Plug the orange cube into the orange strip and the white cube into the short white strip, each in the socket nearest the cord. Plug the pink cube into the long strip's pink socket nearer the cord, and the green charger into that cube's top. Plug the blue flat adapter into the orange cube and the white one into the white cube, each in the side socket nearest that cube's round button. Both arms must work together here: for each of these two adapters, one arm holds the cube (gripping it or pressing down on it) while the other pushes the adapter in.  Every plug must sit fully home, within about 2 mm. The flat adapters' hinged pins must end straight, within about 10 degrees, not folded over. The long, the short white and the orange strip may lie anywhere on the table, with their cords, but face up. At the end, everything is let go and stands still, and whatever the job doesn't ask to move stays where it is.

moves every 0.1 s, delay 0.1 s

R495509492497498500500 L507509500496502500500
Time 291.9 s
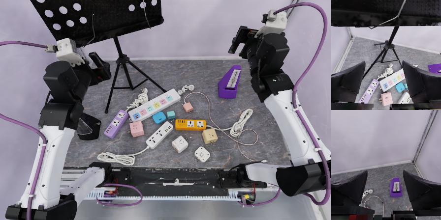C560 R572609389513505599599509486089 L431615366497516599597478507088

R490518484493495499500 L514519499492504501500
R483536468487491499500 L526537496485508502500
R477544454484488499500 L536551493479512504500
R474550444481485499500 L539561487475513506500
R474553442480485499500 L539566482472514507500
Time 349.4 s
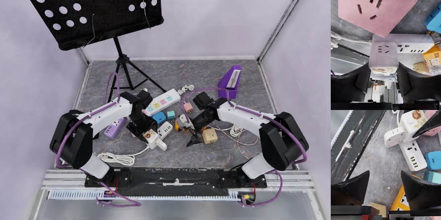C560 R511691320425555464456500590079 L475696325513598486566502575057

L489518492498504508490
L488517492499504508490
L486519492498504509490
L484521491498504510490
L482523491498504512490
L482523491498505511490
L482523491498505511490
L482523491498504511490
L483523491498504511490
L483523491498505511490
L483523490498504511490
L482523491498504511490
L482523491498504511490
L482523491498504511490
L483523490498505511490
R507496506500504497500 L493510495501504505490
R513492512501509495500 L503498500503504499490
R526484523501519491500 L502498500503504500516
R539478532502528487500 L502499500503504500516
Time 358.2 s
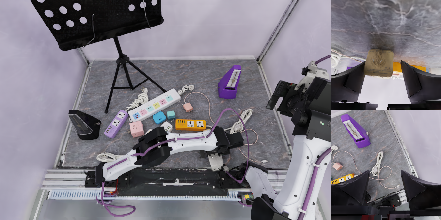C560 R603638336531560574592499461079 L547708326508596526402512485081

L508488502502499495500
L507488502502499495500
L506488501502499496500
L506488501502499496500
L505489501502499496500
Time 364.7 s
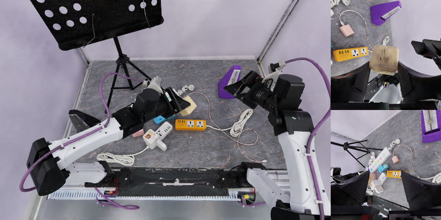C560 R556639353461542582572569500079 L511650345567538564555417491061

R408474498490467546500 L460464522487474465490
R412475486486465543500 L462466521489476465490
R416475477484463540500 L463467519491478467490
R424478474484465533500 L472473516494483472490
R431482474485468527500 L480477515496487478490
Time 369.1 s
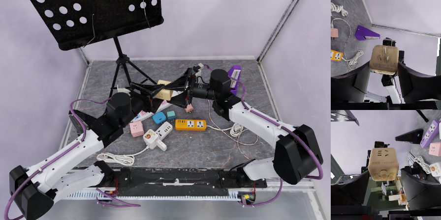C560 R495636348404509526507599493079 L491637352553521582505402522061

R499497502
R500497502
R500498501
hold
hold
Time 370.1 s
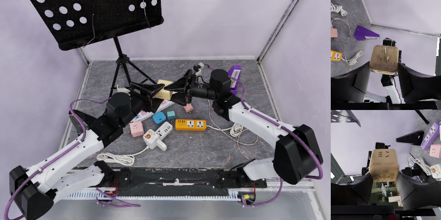C560 R494636349404508527506600494057 L491636352553520583504402521061

R500500499500500500487
R500500499500500500487
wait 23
L501501500499500500516
L500501500499500500516
L500501500499500500514
hold
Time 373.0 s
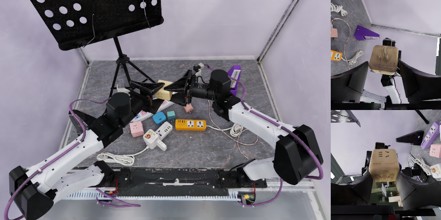C560 R494636348404508527506600493057 L491636352553520583504402521074

hold
hold
hold
hold
hold
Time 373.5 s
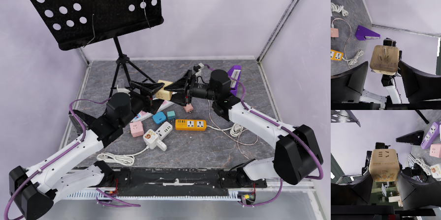C560 R494636348404508527506600493057 L491637352553521582505403522075

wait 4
R508498498
R515497496
R528496490 L494497490
R540497485 L488494479
R545500481 L485504479497500507500
R545502476 L486518483492499515500
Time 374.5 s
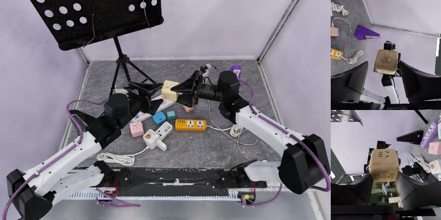C560 R502634346405507529506600494057 L489635349553520582504402521075

R539506474499496499490 L497549507483498529500
R535509474498496498490 L506568525478499539500
R526511479498496498490 L508583535475501545500
R518511483498496498490 L503593534473503548500
R509511490498496498490 L491593527473505548500
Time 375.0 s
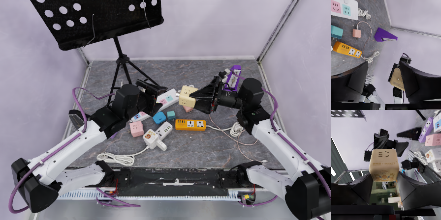C560 R517632337405506530505600495057 L492650354543552574532415541075

R504511495498497499490 L483583522474506546500
R502510499498498499490 L477582515473509544500
R502509501 L472586509470511544500
R502506502 L466583501469512541500
R502505502 L463575495470512538500
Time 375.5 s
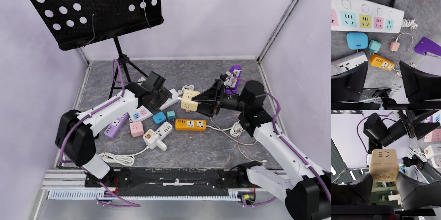C560 R518634335404506528505600494057 L491681364514588546569458559075

R501505502 L465556491475511530500
R500505501 L468539489480509524500
R500505502 L473519490488507517500
R500504502 L479507492493504512500
R500502501 L482503494496503509500
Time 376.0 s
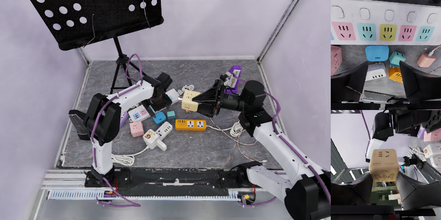C560 R519635335404507527505600494057 L485699363493597522582493557075

L484502496498502508500
L486502497498502507500
L486502498498501507500
L488502498498501506500
L491502499499501504500
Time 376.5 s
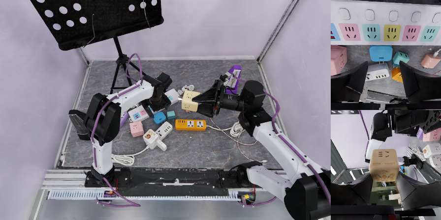C560 R519635335404507527506600493057 L483699362490597521583497556075

L494503499
L498502499
L499502499
L500503499
L500502499
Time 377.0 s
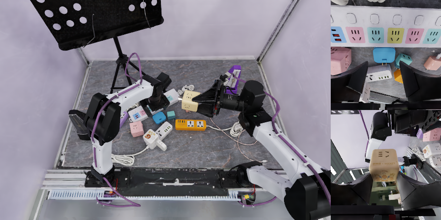C560 R519635335404507527506600493057 L481699362487597521584499555075

L500502499
L500502498
L500502498
L500502498
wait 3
L502506500
L503512501500500501500
L503517501
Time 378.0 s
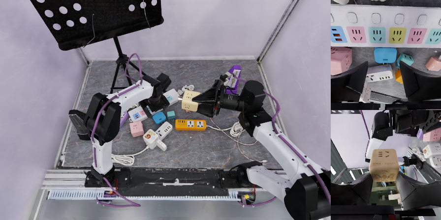C560 R519635335404507527506600494057 L481700361486597520584501555075

L505518503501500501500
L505514504
L507509506503501500500
L506505505504501500500
L506502504504501500500
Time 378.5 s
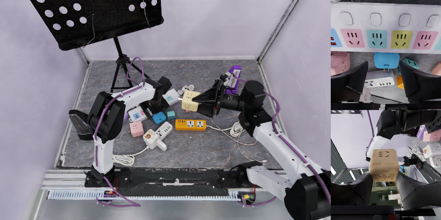C560 R519635335404507527506600494057 L480706361485597518584503555075

L505501503503501500500
L505499503
L505499503
L506498502
L505499502
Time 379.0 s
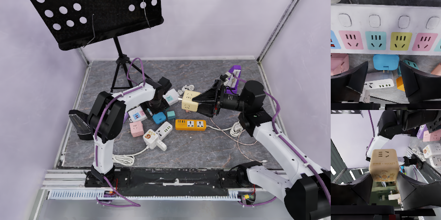C560 R519635335404507527506600494057 L480707362485597519584503555075

L503499502
L503499501
L502499501
hold
hold
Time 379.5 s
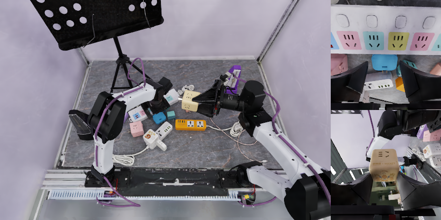C560 R519635335404507527506600494057 L481707362485597520584502554075

hold
L501503500
L502506500
L502509500
L502511499
L500511499
L500510498
L499508498
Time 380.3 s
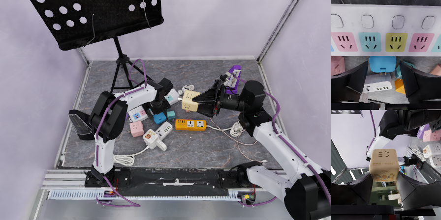C560 R519635335404507527506600494057 L482709363485597521584501554075

L499506498
L498505497
L498504497
L498504497
L498504497
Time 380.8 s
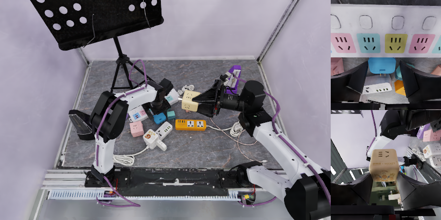C560 R519635335404507527506600494057 L482710363485597521584501554075

L498504497
L499503498
hold
hold
hold
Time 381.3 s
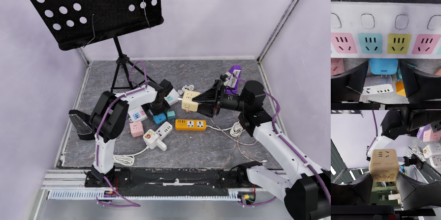C560 R519635335404507527506600494057 L482711362485597521584502554075

hold
L500499500501500500476
L500499500501500500476
L500499500501500500481
L500499500501500500487
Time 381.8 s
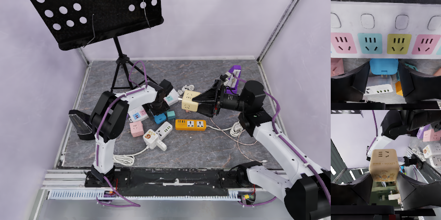C560 R519635335404507527506600494057 L482711362485597521584502554065

L500499500501500500487
L500499500501500500487
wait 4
L500488500
L501477501
R489508498500493496490 L494457499501499499490
R479516496500487492490 L488437499502497498490
R461532487500474486490 L474426495504494496490
R449540477501464482490 L461421489506491493490
R447544470503457483490 L449427483506487492490
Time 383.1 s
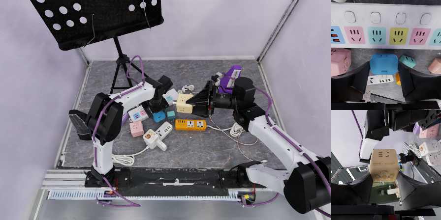C560 R512641335402515515514599493057 L480699361485596522583500555065

R452545468504455485490 L442439475504485492490
R461543471503456490490 L444451467502486493490
R467538474501457495490 L448458462502487492490
R472535477498460501490 L463466457502488492490
R474531479494463505490 L476470455502490492490
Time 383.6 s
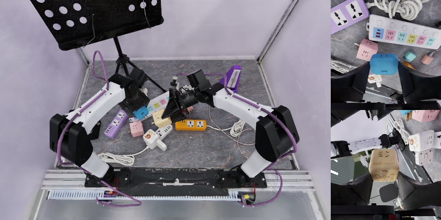C560 R491660329412534468533594508057 L459679353487595527572490569065

R479527478491468508490 L495480461501494494490
R481521478489472510490 L506489470499496496490
R489510478488479511490 L509496481498498497490
R493500481488485510490 L506498488498499498490
R500489484489492508490 L500498493
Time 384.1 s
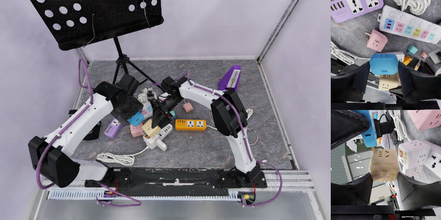C560 R480677326428530438526595517057 L457673342490595529567485573065

R502481488490496507490 L499496495
R502479491491499506490 L499496496
R501479494491500505490 L499495496
R500480495491500505490 L499495497
R500480495491500504490 L500495498
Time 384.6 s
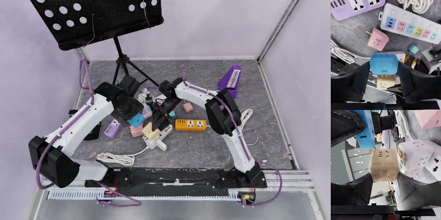C560 R480678324430527434522596517057 L457673341490595528566486574065

R500482495492500504490 L500496499
R500486497493500503490 L501498500
R500491497494500501490
R500495499496500500490 L500499502
L500499502
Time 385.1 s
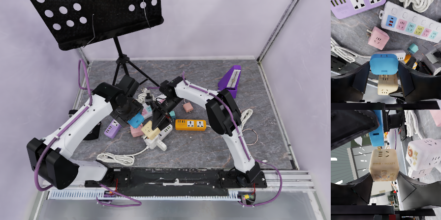C560 R480672323429520432517598511057 L457673340491596528566485573065

R500504500 L500499502
R500505500 L500499502
R500504500 L500499502
R500502500 L500499502
R500502500 L500499502
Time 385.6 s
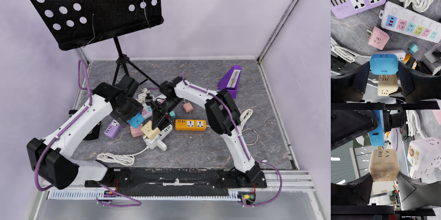C560 R480672323429519432518598508057 L457673340491596528566485574065

R500502500
R500502500
R500502500
R500502500
hold
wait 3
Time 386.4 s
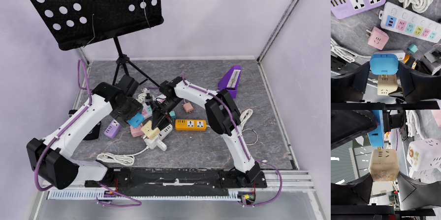C560 R480672323429519432517598509057 L457672340491596528566485574065

hold
L503500499500501500490
L506500498500502500490
L506500497
L508500496500504500490
L510501494500505500490
L510501494500505500490
L511501494500505500490
L510501494499505500490
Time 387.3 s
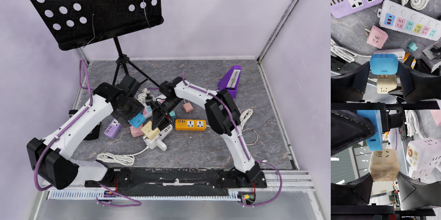C560 R480673323429519432518598509057 L459672340492595529568484572065

L509501494499504500490
L510501493499505500490
L511501492499505500490
L510501493499505500490
L509501493499504500490
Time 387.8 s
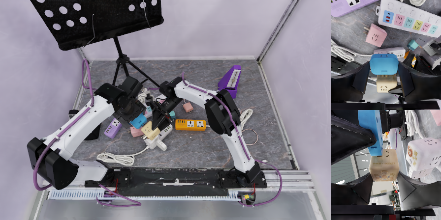C560 R480673323430520432518598509057 L460672339492595529570484570065

L508502494499504500490
L508502494499503499490
L508502494498503499490
L508502494498503499490
L507502494498503499490
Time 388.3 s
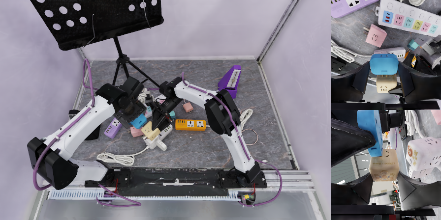C560 R480673322430520432519598509057 L461672339491595530571484569065

L500500500500500500490
R499499501 L500500500
R499499502
R499499501
R499499501 L496502502499498500490
R499499501 L491504504499496501490
R499499501 L490504505498495501490
R499499501 L489505505498495501490
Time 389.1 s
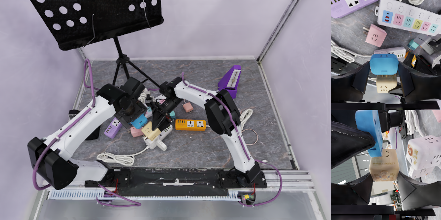C560 R480673322430520431520598508057 L461672339491595531571485568065

R499498500 L490505504498496501490
R500498499 L492504503499496501490
R500498499 L492504503499497501490
R501498499 L493504503499497502490
R501498499 L493504503499497502490
R501498499 L493504503499497502490
R500498499 L493504503499497502490
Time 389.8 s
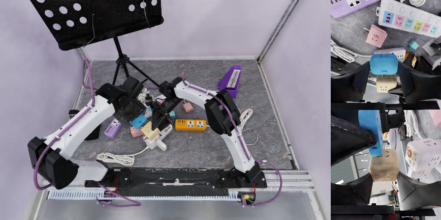C560 R480673323430520432518598510057 L460672339491595529570485570065

R500498499 L494503502
R501498499 L495502502
R501498500 L496501501
R501498500 L497501500
L497501500
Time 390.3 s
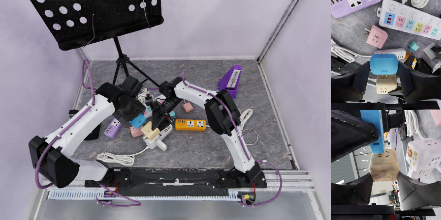C560 R480673323430520432518598509057 L459673340491596528569486571065

L497501500
L497501500
L498501500
L498501499
hold
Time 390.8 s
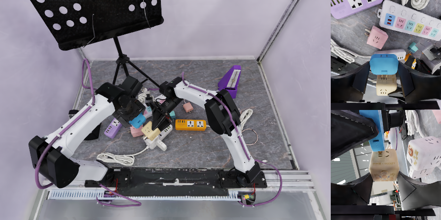C560 R480673322430519432519598508057 L459673340490595529569486571065

hold
hold
hold
hold
hold
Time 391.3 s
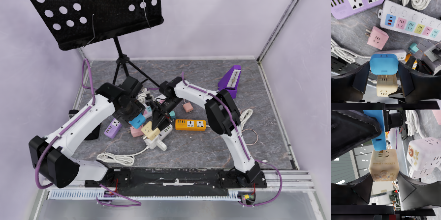C560 R480672322430519432518598509057 L459673340489595528568486572065

L501499498500501500490
L503499497500502499490
L504499496
L504499496501503499490
L504498496
L504497497
L504496498502502499490
L505495499502502499490
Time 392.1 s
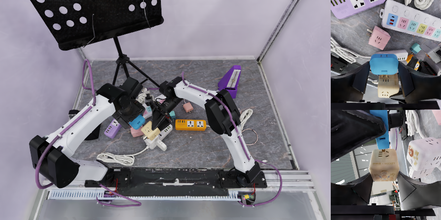C560 R480673322430519432518598509057 L458674339489596527569488572065

L504495499502502499490
L504495499
L502496500
L502497501
L501499501
hold
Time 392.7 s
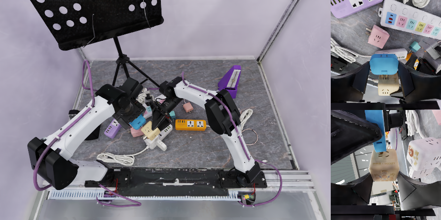C560 R480672322430519432518598509057 L459673339490595529570486570065

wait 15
L501500501
L501499501
hold
L500499501
hold
hold
hold
